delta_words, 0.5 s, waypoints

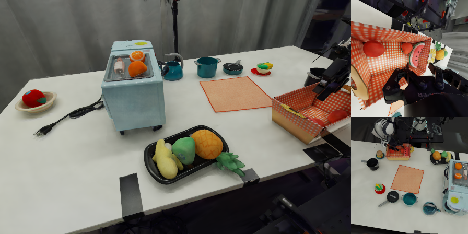R 457 311 480, -57 78 -26, -69 -63 -35, 70. Camera 437, -2 63 78, 100 3 0

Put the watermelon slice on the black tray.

R left 45 down 75 near 14 tipnear 1 cw 1 tipright 1 close 1
